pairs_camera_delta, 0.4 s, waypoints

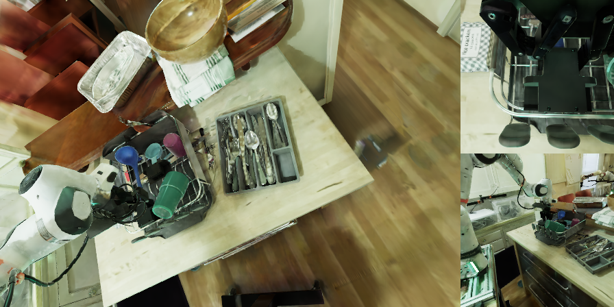R -301 180 779, 39 37 84, 85 -49 -18, 46. Camera 766, -34 -28 -89

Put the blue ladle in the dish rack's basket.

position x=+0 y=-5 z=+5 rotation rx=-1.8 ry=-0.2 rz=-0.5 grip=+16
